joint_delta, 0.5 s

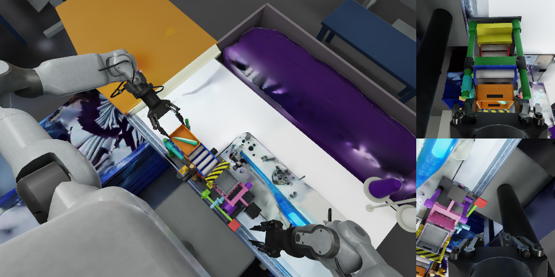R joints 68 37 -121 125 -140 3 47, 236 -114 240, -26 38 -89, -80 -60 -2, 29. L joints 80 -9 -21 -92 142 21 -68, 303 300 185, 2 -80 -61, 100 2 0, 68. Camera 137 -34 1086, 24 25 -94, 73 -69 0

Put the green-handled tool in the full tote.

R500500500500500500500501 L468466517517526496485459
